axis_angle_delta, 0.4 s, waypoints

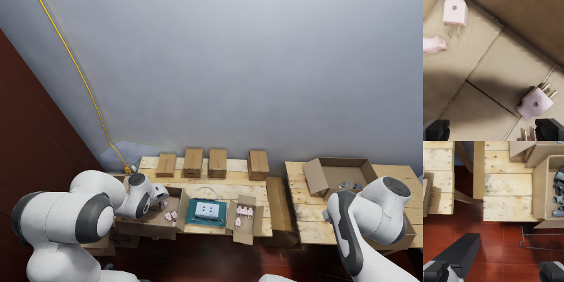R 259 -535 331, 0 2 -100, 2 -100 -2, 78. L 381 283 74, 0 0 -100, 54 -84 0, 75. Camera -41 -50 1140, 63 3 -77, 5 -100 0

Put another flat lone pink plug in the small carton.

right rotation: -0.46 -0.89 0.00 0.2
left position: 0.2 0.0 -0.4; rotation: 0.60 0.15 0.79 0.3; gripper: 7.8
